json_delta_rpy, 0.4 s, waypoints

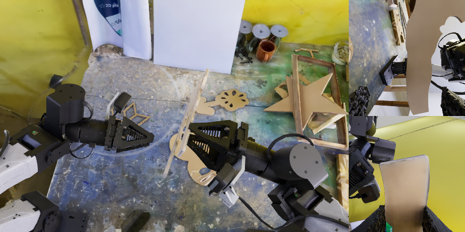R 147 -43 349, 20 95 23, 20 -27 94, 36. L 176 57 234, 4 -97 -25, -24 -25 94, 70. Camera -79 -32 834, 47 4 -88, 9 -100 0

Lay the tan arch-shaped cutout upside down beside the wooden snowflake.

{"right": {"position": {"x": 1.2, "y": 0.7, "z": -1.9}, "rotation": {"roll": -0.3, "pitch": 0.4, "yaw": -0.1}, "grip": 0.00}, "left": {"position": {"x": -5.9, "y": -12.8, "z": 9.8}, "rotation": {"roll": -0.9, "pitch": 0.8, "yaw": -4.0}}}
